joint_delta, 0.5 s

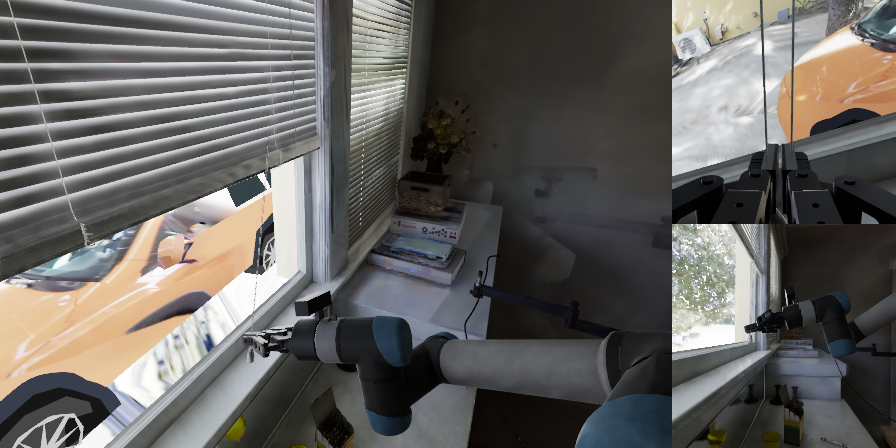R joints -200 -88 123 -196 -59 11, 623 47 396, 94 20 -27, 10 -94 -34, 3. Camera 193 433 881, 48 -78 -40, -85 -53 0

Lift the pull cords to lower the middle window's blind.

R542486490522468538497
